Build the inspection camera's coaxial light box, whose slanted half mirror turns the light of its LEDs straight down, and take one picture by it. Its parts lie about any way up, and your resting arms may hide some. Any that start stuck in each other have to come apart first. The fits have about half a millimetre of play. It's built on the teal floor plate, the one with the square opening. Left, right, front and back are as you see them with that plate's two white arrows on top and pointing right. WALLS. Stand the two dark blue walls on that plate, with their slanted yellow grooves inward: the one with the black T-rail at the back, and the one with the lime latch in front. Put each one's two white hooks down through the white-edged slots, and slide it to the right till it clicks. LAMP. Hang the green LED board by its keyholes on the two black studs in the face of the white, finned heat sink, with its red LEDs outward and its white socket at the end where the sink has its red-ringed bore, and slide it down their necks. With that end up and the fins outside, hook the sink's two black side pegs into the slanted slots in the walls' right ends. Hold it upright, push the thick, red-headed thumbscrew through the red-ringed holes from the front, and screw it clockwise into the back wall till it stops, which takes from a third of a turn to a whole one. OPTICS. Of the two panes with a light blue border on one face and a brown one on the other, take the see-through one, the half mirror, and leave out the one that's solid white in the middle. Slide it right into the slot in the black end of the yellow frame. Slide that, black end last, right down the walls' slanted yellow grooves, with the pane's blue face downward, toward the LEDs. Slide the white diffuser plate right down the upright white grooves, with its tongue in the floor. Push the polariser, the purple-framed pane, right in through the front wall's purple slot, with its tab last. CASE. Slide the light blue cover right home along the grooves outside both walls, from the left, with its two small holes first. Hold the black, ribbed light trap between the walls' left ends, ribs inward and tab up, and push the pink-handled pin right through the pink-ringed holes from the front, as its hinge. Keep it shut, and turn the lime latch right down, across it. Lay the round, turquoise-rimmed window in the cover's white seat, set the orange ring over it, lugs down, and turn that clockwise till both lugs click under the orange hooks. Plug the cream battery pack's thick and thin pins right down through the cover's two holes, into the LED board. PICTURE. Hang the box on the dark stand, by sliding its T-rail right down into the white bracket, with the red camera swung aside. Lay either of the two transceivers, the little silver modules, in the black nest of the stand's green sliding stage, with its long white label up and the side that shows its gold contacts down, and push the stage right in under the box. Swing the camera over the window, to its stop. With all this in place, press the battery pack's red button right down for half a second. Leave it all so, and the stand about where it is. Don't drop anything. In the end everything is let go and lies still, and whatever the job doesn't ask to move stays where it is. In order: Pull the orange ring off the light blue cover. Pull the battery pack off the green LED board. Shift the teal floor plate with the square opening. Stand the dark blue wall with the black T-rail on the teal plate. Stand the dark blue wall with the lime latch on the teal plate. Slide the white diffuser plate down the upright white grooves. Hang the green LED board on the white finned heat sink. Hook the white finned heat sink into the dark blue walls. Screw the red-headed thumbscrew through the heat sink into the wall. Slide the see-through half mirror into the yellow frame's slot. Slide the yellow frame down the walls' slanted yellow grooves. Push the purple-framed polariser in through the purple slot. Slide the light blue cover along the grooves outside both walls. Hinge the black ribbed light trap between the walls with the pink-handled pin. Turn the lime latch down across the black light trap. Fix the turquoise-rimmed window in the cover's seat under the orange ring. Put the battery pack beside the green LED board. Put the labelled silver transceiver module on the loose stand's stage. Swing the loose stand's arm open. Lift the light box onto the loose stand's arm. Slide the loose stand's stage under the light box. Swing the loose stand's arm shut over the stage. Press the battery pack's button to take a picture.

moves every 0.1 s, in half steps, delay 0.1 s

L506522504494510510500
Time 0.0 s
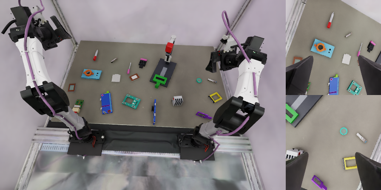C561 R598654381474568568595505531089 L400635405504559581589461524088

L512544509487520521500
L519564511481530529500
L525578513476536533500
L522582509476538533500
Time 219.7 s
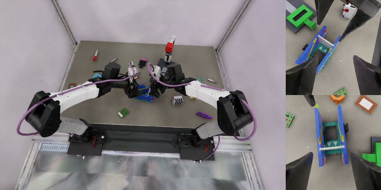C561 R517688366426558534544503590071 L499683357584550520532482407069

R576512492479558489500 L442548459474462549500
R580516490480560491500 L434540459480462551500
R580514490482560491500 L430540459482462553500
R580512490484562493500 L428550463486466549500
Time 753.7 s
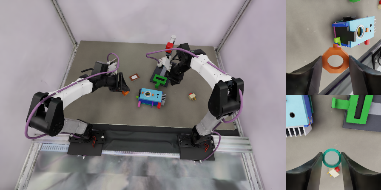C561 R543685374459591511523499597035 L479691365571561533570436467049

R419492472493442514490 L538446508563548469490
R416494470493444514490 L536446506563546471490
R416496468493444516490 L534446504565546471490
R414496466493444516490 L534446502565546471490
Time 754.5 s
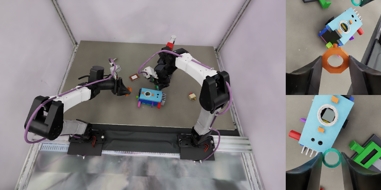C561 R522688366452586483470502595035 L483687362589536527543451424049

R441496473491464516490 L524452501553532479490
R445496473491468516490 L522454501549530480490
R443496475491468516490 L520458499547530482490
R451496476491474514490 L518462499539526484490
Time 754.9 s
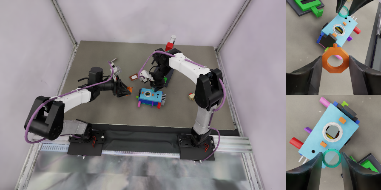C561 R516690364452584474455502589035 L484685362593528523532462413049

R461502480491482512490 L518464499537524484490
R471504485492488510490 L518470497535522484490
R473506487492490510490 L516474497533522486490
R473512487492492508490 L516474497531522487490
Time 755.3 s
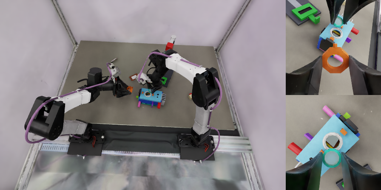C561 R513691362452582470448501585035 L485683361595522520526472408049

R473516487490492508490 L516474499531520489490
R477516487490494506490 L514478499525518489490
R479514487490496506490 L514480495533524488490
R483510487490496504490 L516480491543528486490
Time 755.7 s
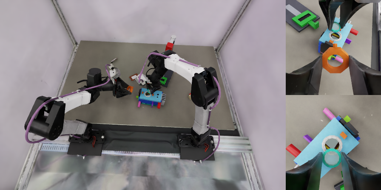C561 R512692362452582468446501584035 L486682361597518517521480404049

R483506487490496504490 L514482491539526488490
R483504487490498504490 L514482493529522489490
R483504487492498504490 L512478497522516491490
R485502489492498504490 L512482501518514491490
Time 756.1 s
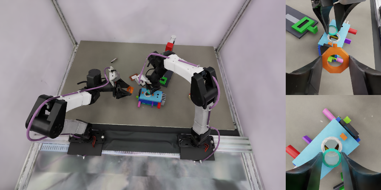C561 R511693361451581467445501584035 L486681360598514513514490402049

R490498494 L510486502514512493490
R496496498 L510486502512510493490
R498494502 L508488502510508494490
R500492502 L506484502510506496490
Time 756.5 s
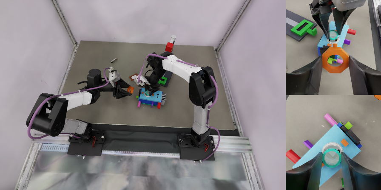C561 R509694360450579464445503583035 L487681359599513510511492401049

R502492504 L504486502508504496490
R502494502 L502490502
R502496502 L502492504
R502496502 L502496504
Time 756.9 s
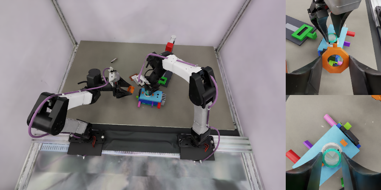C561 R509693360450579464445502583035 L487679359599510508508496400049

R502498502 L500498504
hold
hold
hold
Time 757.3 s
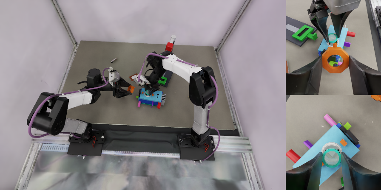C561 R509693360450579464445503583035 L488679359599510508508497400049

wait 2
L500504500
L500504500
L500504500
R500506500504500498490 L500504500
R498512500506500496490
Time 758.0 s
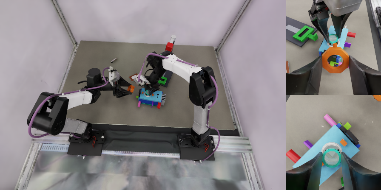C561 R509693360450579464445503583035 L488679360599510508508497400049

R498518500506502494490
R498518500506502494490
R500516496504502494490
R502514496504502494490
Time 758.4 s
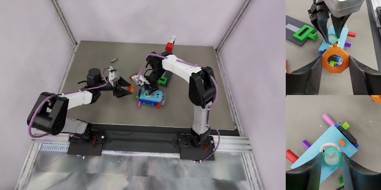C561 R509693361450580466444501583035 L488679360599510509509496400049

R504514494
R504514494
R504512494
R502506496
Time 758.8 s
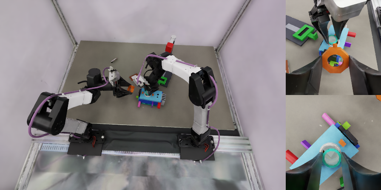C561 R509695360452581466445502583035 L488679360599510509509496401049

hold
hold
hold
hold
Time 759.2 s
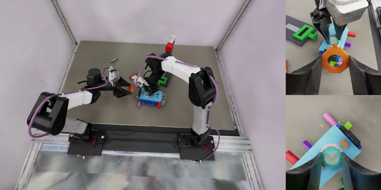C561 R509695360452581467445502584035 L488679360599510509509496401049

hold
hold
R500498500
R498500500
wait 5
R496500500
R496500500
hold
hold
hold
hold
R496500500
R494500500
R494500500
R496500502
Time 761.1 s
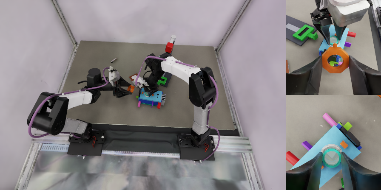C561 R508695360453582467445502583035 L488679360599510509509496401049

R498500506
R500500508
R500500508
R500500508
R500500508
R500500506
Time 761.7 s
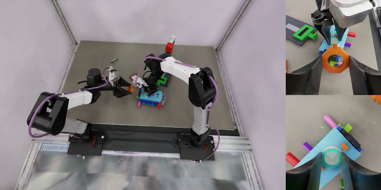C561 R508695360453582467445502583035 L488679360599510509509496401049

R500502504
hold
R500504500
hold
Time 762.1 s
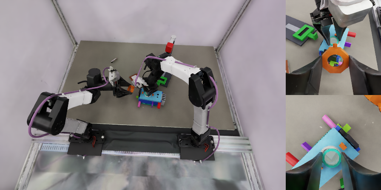C561 R508695360453582467445501583035 L488679360599510509509496401049

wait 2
R504508500
R506512502
R506512502
R506512500
R506512500
R506512500
R506512500
R506512498
R506512498
R504512498
R504510496
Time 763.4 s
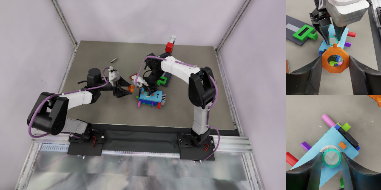C561 R508695361451581467445502584035 L488679360599510509509496401049

R504510496
R504510496
R504510496
R504510496
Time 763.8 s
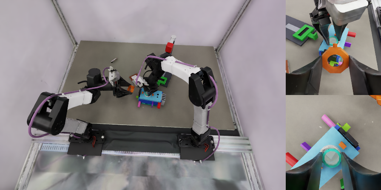C561 R508695361451580467445501584035 L488679360599510509509496401049

R504510496
R502510496502500496490
R502510494504500494490
R500510492504498494490
R500510494504500492490
R502510494502500492490
R502510494502500492490
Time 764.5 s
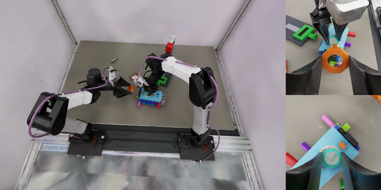C561 R508695361450580467446501584035 L488679360599510509509496401049

R502508494502500492490
R502510494502500492490
R502510494502500492490
R502510494502500492490
R502508494502500492490
R502510494502500492490
R502510494502500492490
R502510494502500492490
R502508494502500492490
R502508494502500492490
R502508494502500492490
R500508492504500492490
R500508490504498492490
R497508488504498492490
R497508486502498492490
R497508486502498492490
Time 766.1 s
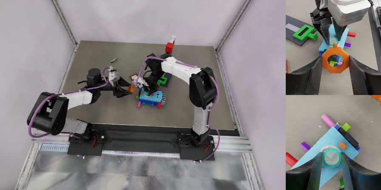C561 R508695360452582469445500584035 L488679360599510509509496401049

R497508486500498492490
R497508486500500494490
R497508486
R497508486
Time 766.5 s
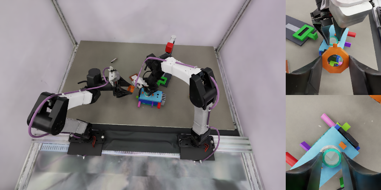C561 R508695360452582470445499584035 L488679360599510509509496401049

R497508486498498494490
R497508486498498494490
R497508486498498494490
R497508486498498494490
R497508486498498494490
R497508486498498494490
R497508486498498494490
R497508486498498494490
R500510492498498494490
R502510498498498494490
R504510500498498492490
R502510500498498494490
R502510498498498492490
R502510498498498494490
R502510498498498494490
R502510498498498494490
R502510498498498494490
R502510498498498494490
R502510498498498494490
R502510498498498494490
R502510498498498494490
R502510498498498494490
R502510498498498494490
R502510498498498494490
R500508498498498494490
R500506500498498494490
R498504500498498494490
R496502502498498494490
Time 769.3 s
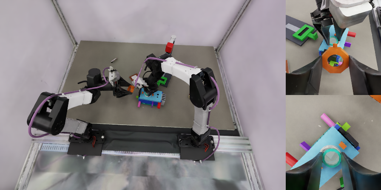C561 R508696360452582470446500584035 L488679360599510509509496401049

R496502502500498494490
R496502502500498494490
R496502500
R496502500
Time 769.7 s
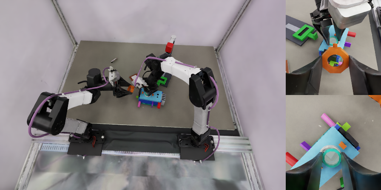C561 R508696360453583469446501584035 L488679360599510509509496401049

R496502502
R496502502
R496502502
hold
hold
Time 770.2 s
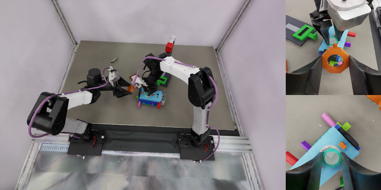C561 R508696361455583468445502583035 L488679360599510509509496401049

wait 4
R494502502
R490502502
R492502502
R492502502
R492502502
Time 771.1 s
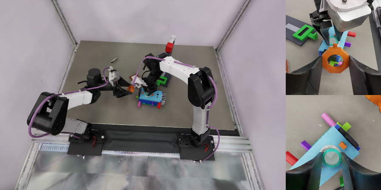C561 R508696361455584468445502583035 L488679360599510509509496401049

R492502502
R492502502
R492502502
R492502502
R492502502
R492502502
R492502502
R492502502
R492502502
R492502502
R490502502
R486502505
R486502505
R488502505
R490502502
R490502502
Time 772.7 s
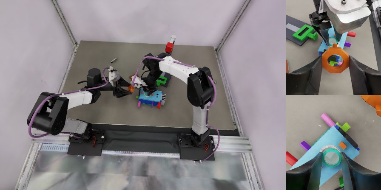C561 R507696361456584468445502583035 L488679360599510509509496401049

R490502502
R490502502
R490502502
R490502502
R490502502
R490502502
R490502502
R490502502
R490502502
R488502505
R484502505
R484502505
R486502505
R486502505
R486502505
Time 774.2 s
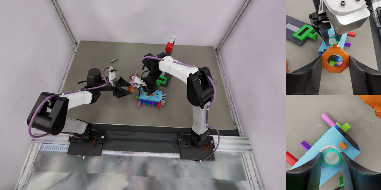C561 R507696361456584468445503583035 L488679360599510509509496401049

R486502505
R486502505
R486502505
R486502505
R486502505
R486502505
R484502505
R486502505
R486502505
R482502507
R480502507
R480502507
R484502505
R486502505
R486502505
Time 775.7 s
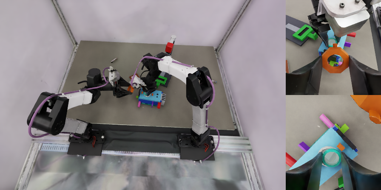C561 R506696361456584468445503583035 L488679360599510509509496401049

R488502505
R488502505
R488502505
R488502505
R488502505
R488502505
R488502505
R488502505
R488502505
R490500502
R494498500
R496498498
R500496496
R502496494
R506494492
R506494492
R506494492
R506494492
R506494492
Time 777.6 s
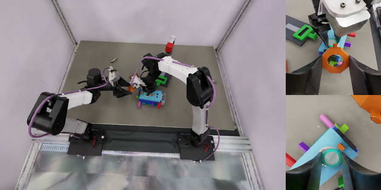C561 R506696361456584469445502583035 L488679360599510509509496401049

R506494492
R504494492
R502494494
R504494494
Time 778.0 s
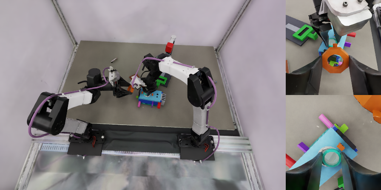C561 R506696361455584470445500583035 L488679360599510509509496401049

R504494494
R502494494
R502494496
R502494496
R502494496
R502494496
R502494496
R502496496
R500496498
R498496500
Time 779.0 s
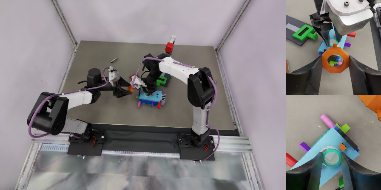C561 R507696360456584469445501583035 L488679360599510509509496401049

R498496500
R498496502
R498496502
R498496500
R498496500
R498496500
R498496502
R500494500
R500494498
R500494498
R498494498
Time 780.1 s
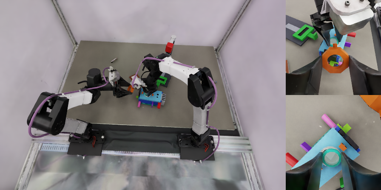C561 R507696360456584469445502583035 L488679360599510509509496401049

R498496500
R496496504
R496498506
R496498504
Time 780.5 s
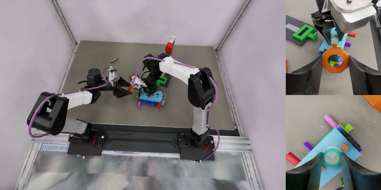C561 R508695359456584468445503583035 L488679360599510509509496401049

R494500504
R494500506
R494500506
R496502506
R496500504
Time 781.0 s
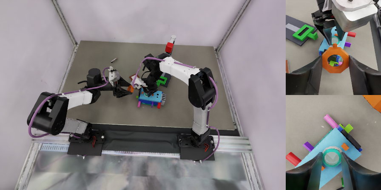C561 R508695359456584468445502583035 L488679360599510509509496401049

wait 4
R502502502
R502504500
R502504500
hold
hold
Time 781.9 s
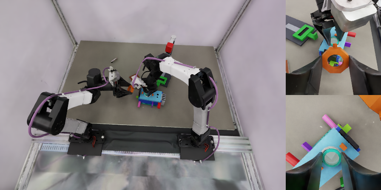C561 R507695360455584469445501583035 L488679360599510509509496401049

R502502498
R502504498
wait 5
R502500500
R502502502
hold
hold
hold
hold
R502502502
R504502502
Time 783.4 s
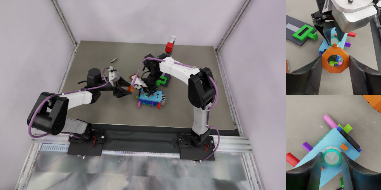C561 R507695359455584468444502583035 L488679360599510509509496401049

R504502502
R504502502
R504502502
R504502502
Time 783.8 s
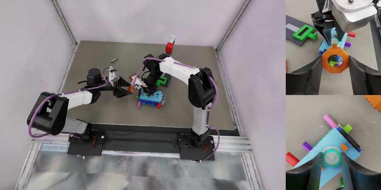C561 R508695360455584469444501583035 L488679360599510509509496401049

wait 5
R498504500
R498508498504500498490
R498510498
R498512498506500496490
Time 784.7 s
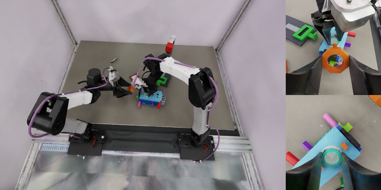C561 R508696360455584469444501583035 L488679360599510509509496401049

R500512500504502494490
R502512502504502494490
R502512502504502494490
R502512502504502494490
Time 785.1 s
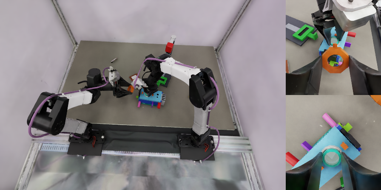C561 R508696360455584470444500583035 L488679360599510509509496401049

R502512502504502494490
R502512502504502494490
R502512502504500494490
R502512502502500494490
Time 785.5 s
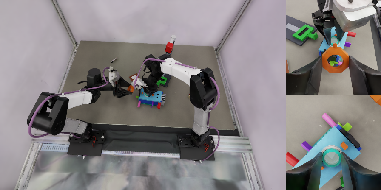C561 R508696360455584471445499584035 L488679360599510509509496401049

R502510502
R502510502
R502510502
R502510502
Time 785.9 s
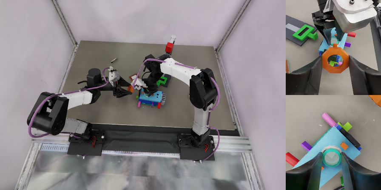C561 R508696360455585471446500584035 L488679360599510509509496401049

R502510502
R500508500
R498504498
R498504498
R498504500
R498504500
R498504500
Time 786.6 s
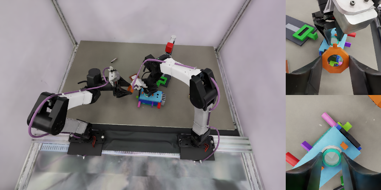C561 R508696360456585472446500584035 L488679360599510509509496401049

R498504500
R498504500
R498504498
R498504498
R498504500
R498504498
R498504498
R498504500
R498504500
R498504498
R498502498
R498502498
R498502498
R498502498
R498502498
R498502498
R498502498
R498502498
R498502498
R498502498
R498502498
R498502498
R498502498
R498502498
R496502498
R496502496
R496502496
R496502496
R496502496
R496502496
R496502496
R496502496
R496502496
R496502496
R496502496
R496502496
R496502496
R496502496
R496502496
R496502496
R496502496
R496502496
R496502496
R496502494
R496502496
R496502496
R496502496
R496502496
R496502496
R496502494
R496502496
R496502496
R496502496
R496502496
R496502496498496500514
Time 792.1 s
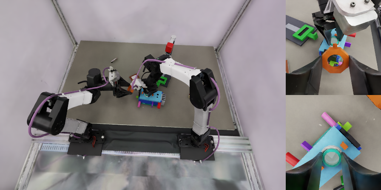C561 R508696360456586472446500584035 L488679360599510509509496401049

R496502494498496500510
R496502494498496500508
R498504490
R499504488494496498500
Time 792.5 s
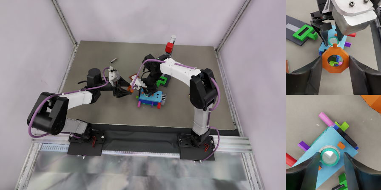C561 R507696361456586474446498584045 L488679360599510509509496401049

R499504488494496496500
R499504488494496496500
R499504488494496498500
R500504490494496498500
R500504490494496498500
R499504488494498498500
R499504488494498498500
R499504488494498498500
R499504488494496498500
R499504488494496498500
R499504488494496498500
R499504488494496498500
R499504488494498498500
R499504488494498498500
R502496492494496498500
R502490496494496498500
R502482498494496498500
R500472502
R500474502
R498474500
R498478500
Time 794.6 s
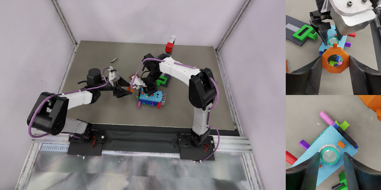C561 R508695361457586473446499584045 L488679360599510509509496401049

R498480500
R496480500
R496480502
R496482502
